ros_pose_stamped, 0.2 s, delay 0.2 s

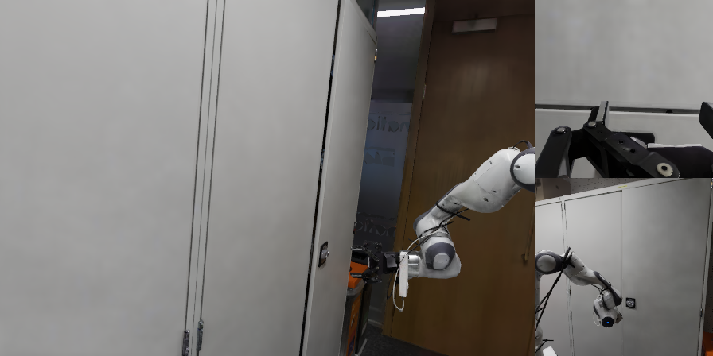R 586 71 272, 70 70 -10, 9 6 99, 87. Camera -128 998 658, 80 -60 -11, -59 -80 9
pose: {position: {x: 0.5861, y: 0.0711, z: 0.2720}, orientation: {x: 0.291, y: 0.683, z: 0.621, w: 0.250}}
gripper: {position: 0.0873}

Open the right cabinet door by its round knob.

pose: {position: {x: 0.6375, y: 0.0068, z: 0.2476}, orientation: {x: 0.360, y: 0.614, z: 0.607, w: 0.353}}
